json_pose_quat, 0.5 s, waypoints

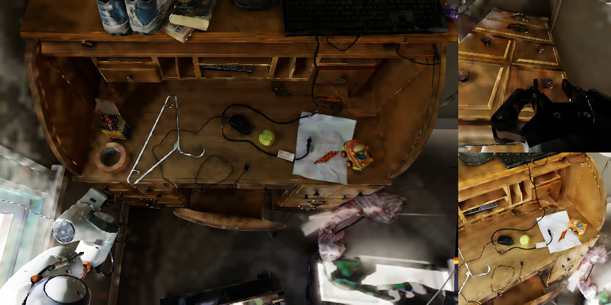R 587 351 86, 50 -2 -87, 5 100 1, 53. Camera 255 -106 1222, 34 -7 -94, -20 -98 0
{"arm": {"position": [0.587, 0.351, 0.086], "rotation": [0.257, 0.026, 0.966, -0.002], "gripper": 0.053}}

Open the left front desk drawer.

{"arm": {"position": [0.611, 0.353, 0.053], "rotation": [0.260, 0.016, 0.966, -0.008]}}
